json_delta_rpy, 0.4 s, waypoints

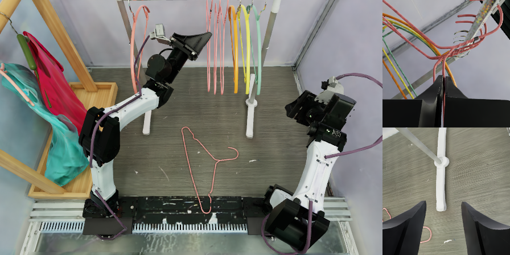R 291 -377 258, 88 2 -47, -16 -93 -34, 49. L 458 -62 441, 67 -57 48, -58 1 82, 3. Camera -169 -21 941, 49 1 -87, 0 -100 -1

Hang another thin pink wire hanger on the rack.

{"right": {"position": {"x": 0.1, "y": -0.1, "z": 0.2}, "rotation": {"roll": 0.0, "pitch": 0.0, "yaw": 0.3}, "grip": 0.58}, "left": {"position": {"x": -0.3, "y": 0.1, "z": -20.1}, "rotation": {"roll": -1.0, "pitch": 1.4, "yaw": -0.7}, "grip": 0.00}}
